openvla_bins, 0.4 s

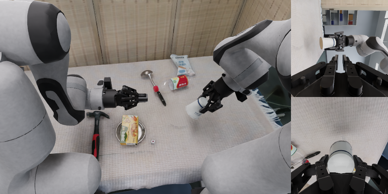R 241 33 882, -52 57 64, -4 73 -68, 57. L -11 4 830, 100 -2 3, 0 -65 -76, 12. Camera 835, 1 -66 -75

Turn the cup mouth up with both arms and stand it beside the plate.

104 119 117 130 82 164 171 128 128 128 128 128 128 36
